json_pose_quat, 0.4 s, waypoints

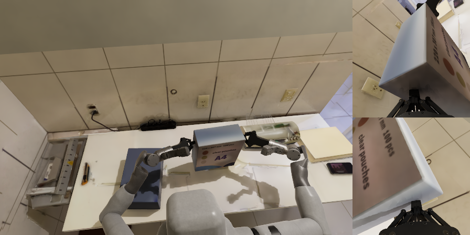R 488 -327 303, 55 83 -5, 47 -26 85, 0. L 471 -64 303, 41 -89 -19, -74 -20 -64, 0. Camera -71 56 1129, 66 -4 -75, -9 -100 -3
{"right": {"position": [0.488, -0.327, 0.303], "rotation": [0.009, 0.392, 0.609, 0.689], "gripper": 0.000}, "left": {"position": [0.471, -0.064, 0.303], "rotation": [0.134, 0.462, -0.617, 0.623], "gripper": 0.000}}

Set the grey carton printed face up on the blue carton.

{"right": {"position": [0.475, -0.291, 0.327], "rotation": [-0.005, 0.365, 0.617, 0.698]}, "left": {"position": [0.451, -0.051, 0.324], "rotation": [0.141, 0.454, -0.615, 0.629]}}
